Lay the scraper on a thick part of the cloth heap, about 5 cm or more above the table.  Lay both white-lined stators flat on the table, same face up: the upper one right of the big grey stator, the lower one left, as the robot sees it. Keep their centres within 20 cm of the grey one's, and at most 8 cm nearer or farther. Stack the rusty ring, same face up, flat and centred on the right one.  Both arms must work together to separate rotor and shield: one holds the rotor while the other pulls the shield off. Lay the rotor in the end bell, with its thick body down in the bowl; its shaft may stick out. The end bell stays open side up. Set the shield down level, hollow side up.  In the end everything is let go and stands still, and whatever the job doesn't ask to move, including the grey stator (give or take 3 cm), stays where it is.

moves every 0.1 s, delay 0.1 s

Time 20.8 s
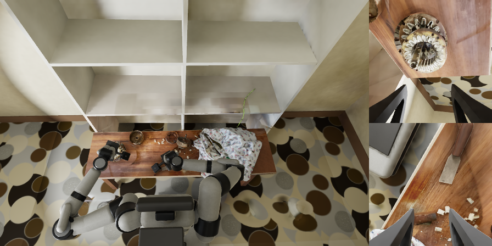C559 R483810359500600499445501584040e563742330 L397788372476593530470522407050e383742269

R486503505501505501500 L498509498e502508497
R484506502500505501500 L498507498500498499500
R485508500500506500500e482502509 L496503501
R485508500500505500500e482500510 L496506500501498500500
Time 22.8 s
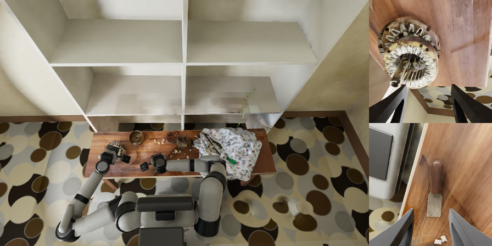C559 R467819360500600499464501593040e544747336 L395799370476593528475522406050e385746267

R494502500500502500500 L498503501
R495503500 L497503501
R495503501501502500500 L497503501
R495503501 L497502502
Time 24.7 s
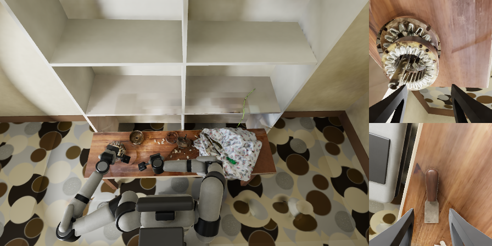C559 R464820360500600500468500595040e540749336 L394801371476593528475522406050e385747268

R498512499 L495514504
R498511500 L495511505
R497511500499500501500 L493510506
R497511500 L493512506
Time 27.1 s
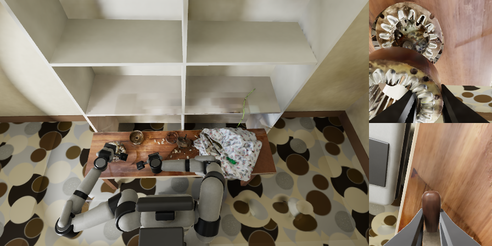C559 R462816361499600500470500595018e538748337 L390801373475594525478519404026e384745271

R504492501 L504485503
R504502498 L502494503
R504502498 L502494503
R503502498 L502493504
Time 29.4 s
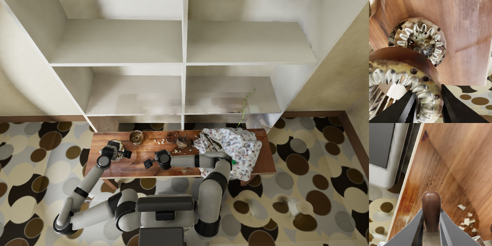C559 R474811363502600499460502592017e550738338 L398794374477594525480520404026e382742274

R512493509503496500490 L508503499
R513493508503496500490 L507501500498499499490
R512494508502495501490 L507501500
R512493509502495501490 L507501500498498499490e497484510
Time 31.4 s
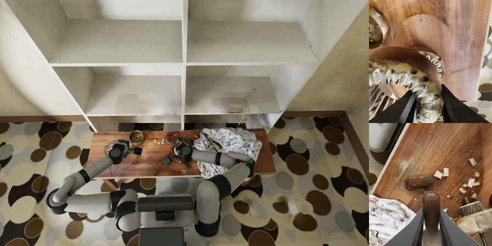C559 R500805372505600505438499579017e571724329 L413795374483597517487515402026e380720292

R511494507502496501490 L502500504
R511494507503495500490 L502502502499497500490
R512494507502495500490 L501503500498496500490
R511494507502495501490 L501502501498497500490
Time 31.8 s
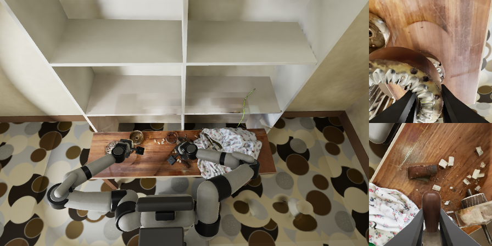C559 R506804374506600506434499575017e575721326 L417794375484597516489514402026e382716295

R508494507502497501490 L499502502
R509495506502497500490 L500502502499497500490
R509495507502496500490 L501503501499497499490
R512495508503496501490 L502503501499497499490
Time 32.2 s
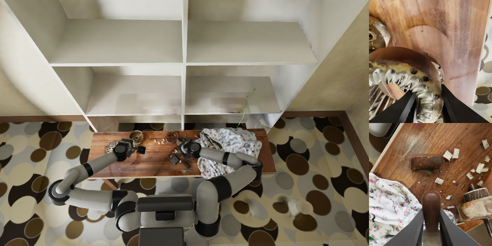C559 R510803375506600507431499572017e577719324 L419794375484598515490513401026e383714299

R514495509503496500490 L502504501499497500490
R515496508502496500490 L502503502499497500490
R514495509502495500490 L502503502498497500490
R514495509502496500490 L501503502498496500490
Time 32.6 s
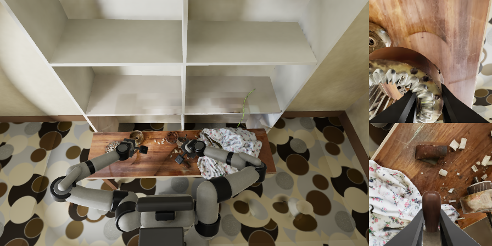C559 R515802377506599509427498568017e579716322 L422795375486598513491512401026e384713301

R514495508502496500490 L502502502499496500490
R508496507502497501490 L500502501
R509496507502497501490 L499504501e504493507
R510496507502496500490 L500505502499497499490e505492509
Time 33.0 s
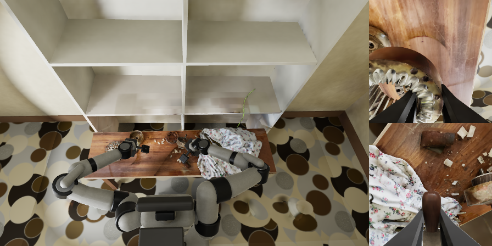C559 R520802379506599510424498565017e581714320 L424795375486598512493511401026e386711304

R514496508502496500490 L501504502498497499490
R514495509502496500490 L501503504499497500490
R514495508502496500490 L502503503
R514496508502496500490 L502505502499497500490
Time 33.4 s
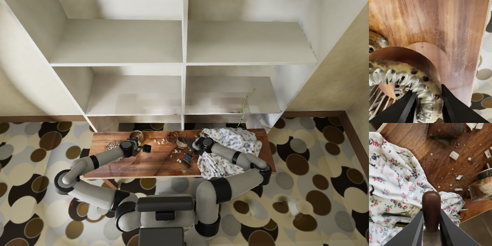C559 R525801380506599510421498562017e582712318 L427796376487599511494510401026e388709307

R514496508502496500490 L502506501498496499490e507494510
R515496509502496500490 L502505502499496499490e508492511
R509496508502497500490 L499502502
R509496508503497500490 L497503504
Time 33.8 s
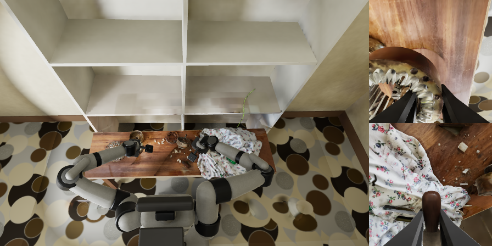C559 R531801382506599511419498558017e583711317 L430798375489599509496508400026e390707311

R510496507503495500490 L497505504499497500490
R515496508502495500490 L498507503499497500490
R516496509502496499490 L500509501499497500490e507495509
R514496509502496500490 L500509501499497500490e508493510
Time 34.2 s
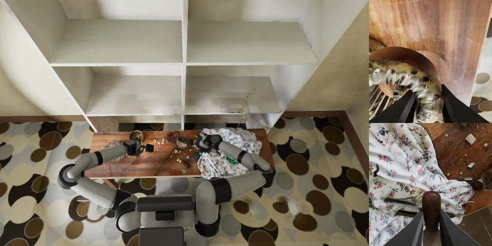C559 R535801384506599512416498554017e584709315 L431799376489599509497508400026e391707313

R513496508502496500490 L498507502499497500490
R515496508502496500490 L498506504
R515497507502496500490e504502495 L499508503499497499490
R510497506502497500490e504503496 L500507501e507494508
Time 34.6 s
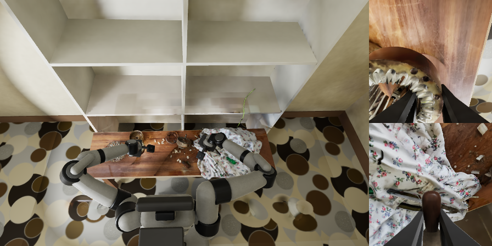C559 R541800386505599514414498550017e584709315 L431802376489599508499508400026e393706316

R509499504501497500490 L499507501e508492509
R509502501500495500490 L497506503
R513500505501496500490 L497507504
R515498507502496500490 L496509502
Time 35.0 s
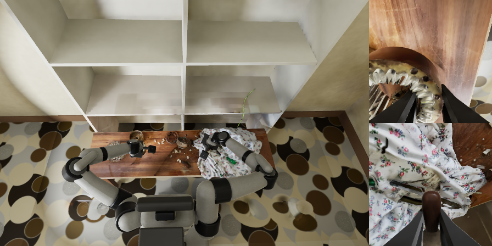C559 R545800388505599515412498547017e585709314 L433804376489599507499507400026e396704319

R515498507502496500490 L497511500498498499490e507497508
R514499506501496500490 L498511501498498499490e508495509
R514499506501496500490 L497508503
R513499506502495500490 L497507504
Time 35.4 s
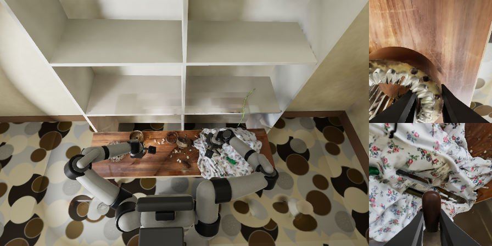C559 R551799390505599516410498543017e586709313 L433807376490599505500505400026e397704321

R509499504501497500490 L496507502
R510500503501497500490 L497508500e507497506
R511499505501496500490 L497509501e508496508
R514499505501496500490 L496509502499498500490
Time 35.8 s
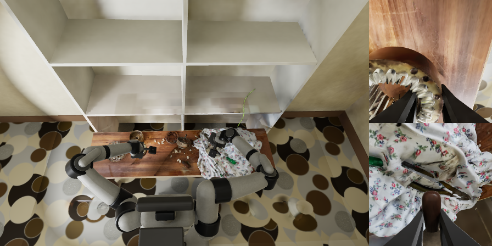C559 R555799392505598518408498539017e586709313 L433809376491599506500506400026e398704322

R514499506501496500490 L496508503
R512500505501496500490 L495510502499497500490
R513500505501496500490 L496511500
R511500505501495500490 L497511500e506501506
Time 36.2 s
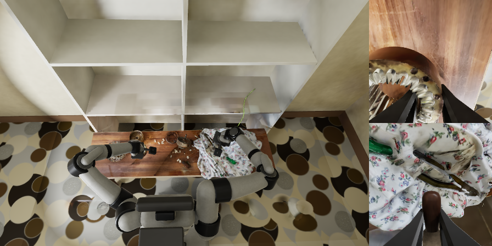C559 R562799394506598519407498536017e586709313 L433812377491599505501505400026e400704324

R512500506501496500490 L498510501e507500507
R506500504500497501490 L496507502
R504500504500496501490 L495507503
R506500506501495501490 L494509502
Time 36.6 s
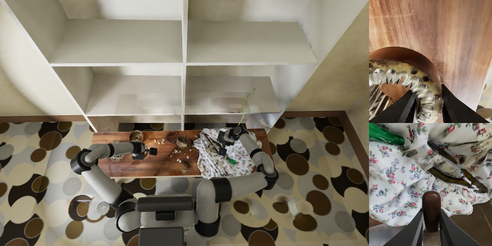C559 R568799395506598519405499533017e586710314 L434815377490599505500505400026e402704326

R510500507501496500490 L495511500499498499490
R511501505501496500490 L495512499
R509501505501495501490 L495511500e504503505
R509501505501495501490 L494511501e506502506
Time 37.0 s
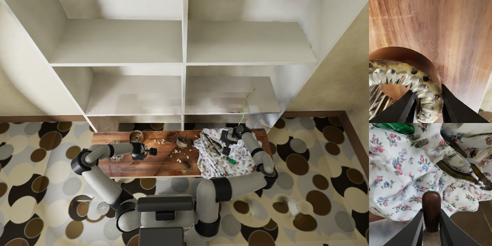C559 R573799397506598521404499528017e586711315 L434817376492600505502505400026e402706326

R510501505500496500490 L495510501
R505500504500496501490 L495508502
R505501505500496501490 L495509500499497500490
R507502505500496501490 L495510500
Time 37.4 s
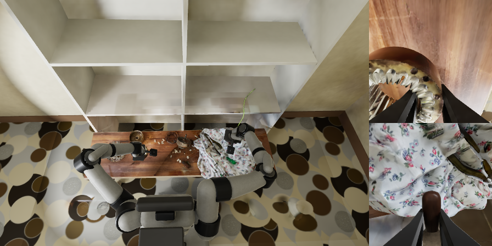C559 R578799399505597522403500524017e585712316 L434820377491600505501505400026e404707328

R510503505500496500490 L495511501
R509503504500495500490e500511503 L496510501
R508503505501495501490e500512503 L497510500
R508505503500496501490 L497510500
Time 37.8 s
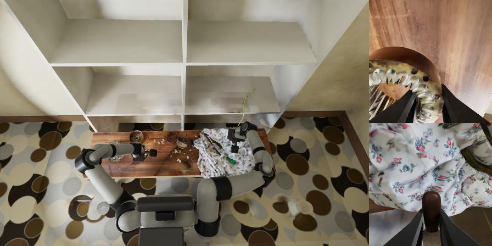C559 R584799402505597524402501520017e585715317 L433823376492600504503504400026e404709329

R509506502499496501490 L497510501
R505504503500497501490 L497508502
R500507503 L497507502
R498512502 L497506502e504501504
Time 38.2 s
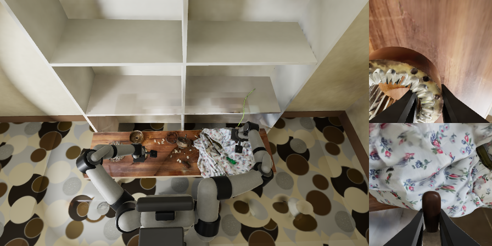C559 R588801403505597524401501516017e584718319 L433826376492600504503504400026e404711329

R499516502500498501490 L497506502e504501504
R500516502 L495506501
R498511504 L493505502
R497511503 L494508501
